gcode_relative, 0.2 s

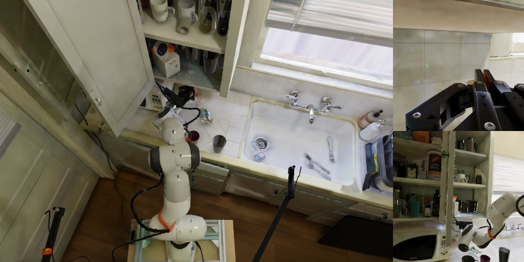R 817 -77 274, 74 -66 14, -67 -74 2, 7. Camera -132 -81 1507, 46 0 -89, -1 -100 0

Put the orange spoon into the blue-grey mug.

G91 G1 X-33.1 Y25.3 Z1.9 A-0.1 B0.1 C0.4 S0.0
